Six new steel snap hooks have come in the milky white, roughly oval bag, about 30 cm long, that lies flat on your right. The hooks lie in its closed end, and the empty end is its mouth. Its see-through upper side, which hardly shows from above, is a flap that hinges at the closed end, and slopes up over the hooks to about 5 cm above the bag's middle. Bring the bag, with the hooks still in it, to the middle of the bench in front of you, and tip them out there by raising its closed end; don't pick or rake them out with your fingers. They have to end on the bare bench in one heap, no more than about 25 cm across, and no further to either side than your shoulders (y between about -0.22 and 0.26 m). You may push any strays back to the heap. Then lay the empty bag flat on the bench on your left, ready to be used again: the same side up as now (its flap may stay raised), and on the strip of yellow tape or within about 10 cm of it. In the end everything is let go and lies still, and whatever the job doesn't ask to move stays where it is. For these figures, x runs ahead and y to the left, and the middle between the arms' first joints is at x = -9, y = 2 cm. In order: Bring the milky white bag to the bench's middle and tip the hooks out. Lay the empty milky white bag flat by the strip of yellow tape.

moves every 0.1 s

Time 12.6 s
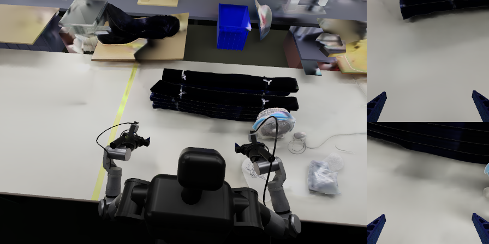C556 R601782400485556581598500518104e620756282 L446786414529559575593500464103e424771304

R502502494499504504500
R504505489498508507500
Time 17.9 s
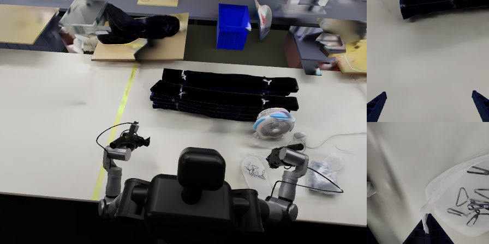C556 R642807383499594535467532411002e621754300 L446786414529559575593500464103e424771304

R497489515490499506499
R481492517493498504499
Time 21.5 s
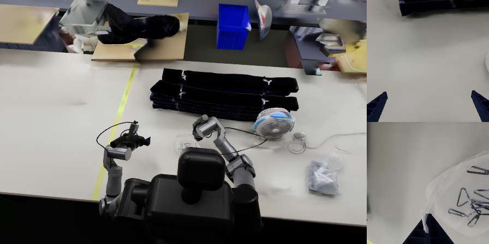C556 R526804426484590541513543411002e579751345 L448786413530561573594492468100e424771306

R498492484510499500499 L522490503491491482490
R498491482512499499499 L523489503490489479493
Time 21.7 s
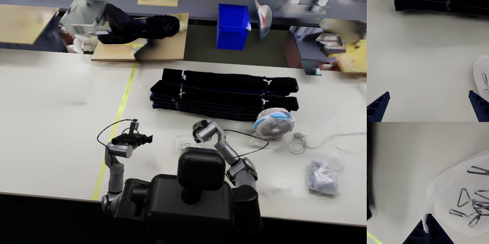C556 R526802424485586549513550415002e582754342 L453784413533563571594477476094e427772311

R497491480513499499499 L524488504489489478490
R497490480513499500499 L523488504489489478493
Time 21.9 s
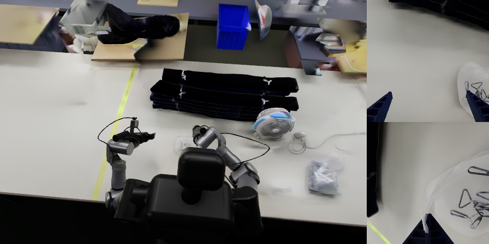C556 R526800421486582555514557419002e584757338 L457783414536563568592464484090e429772314

R497489480512499500499 L523488504489489479489
R497486481512499499499 L524488503489489478493
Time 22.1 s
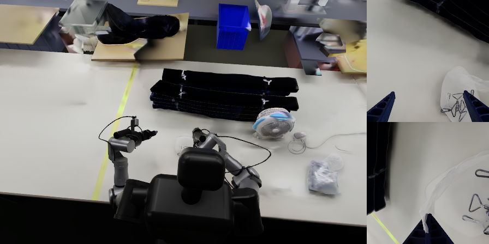C556 R526797417487575564515566426002e588761333 L463780414541563565584446499081e433773319

R497481487507499499499 L525488504489490478490e505498514
R498479493503499500499 L524489503489489478493e501497511
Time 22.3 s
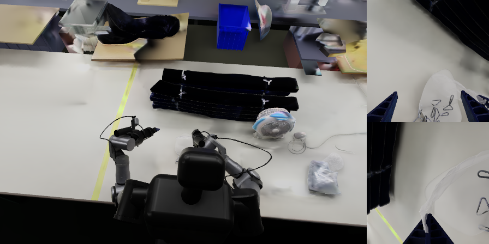C556 R525793415487573567516568429002e589762332 L467777414546562563574434511075e434772322

R499475500 L524490503488490479489
R500475501 L527490502488490479493
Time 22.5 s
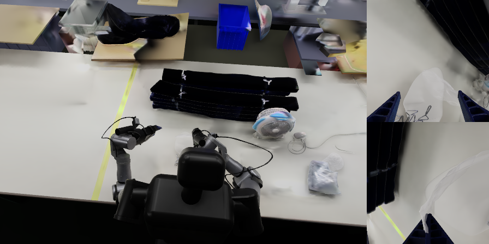C556 R525789415486572568516569429002e589760334 L473776415551561561562425523068e436772324

R498474503 L526489503489490478490
R496473505 L523489503489489478493e501500501
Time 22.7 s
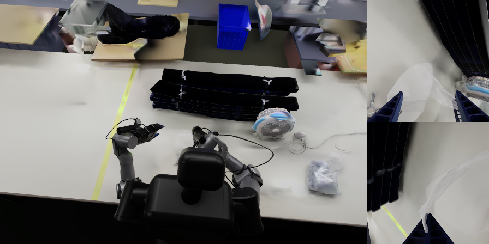C556 R525783415487572568516569429002e588758336 L478773415556557560547419534062e439773325

R490471508 L523489503488489478489e496499499
R487468511 L524493501488490480493
